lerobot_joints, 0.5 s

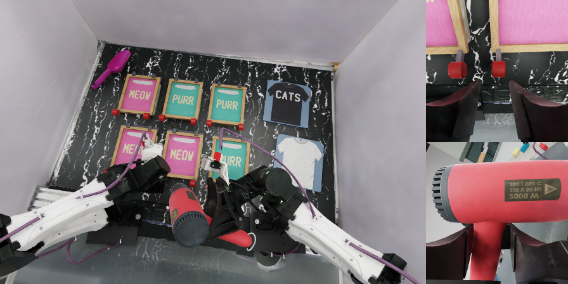R joints 51 51 34 29 -69 74, -1 -33 324, -51 86 5, 39 28 -88, 54. L joints -53 65 45 -57 -15 -46, 123 160 83, 34 -3 -94, -10 -100 0, 47. Camera 38 -43 856, 30 0 -95, 4 -100 1
{"right_j1.pos": 50.9, "right_j2.pos": 51.1, "right_j3.pos": 34.4, "right_j4.pos": 29.4, "right_j5.pos": -69.0, "right_j6.pos": 74.4, "right_grip.pos": 62, "left_j1.pos": -53.4, "left_j2.pos": 64.5, "left_j3.pos": 44.8, "left_j4.pos": -56.9, "left_j5.pos": -14.6, "left_j6.pos": -46.4, "left_grip.pos": 54}

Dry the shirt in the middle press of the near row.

{"right_j1.pos": 50.6, "right_j2.pos": 50.7, "right_j3.pos": 31.5, "right_j4.pos": 27.6, "right_j5.pos": -68.8, "right_j6.pos": 75.7, "right_grip.pos": 40, "left_j1.pos": -53.7, "left_j2.pos": 66.3, "left_j3.pos": 40.5, "left_j4.pos": -48.7, "left_j5.pos": -16.8, "left_j6.pos": -47.2, "left_grip.pos": 55}
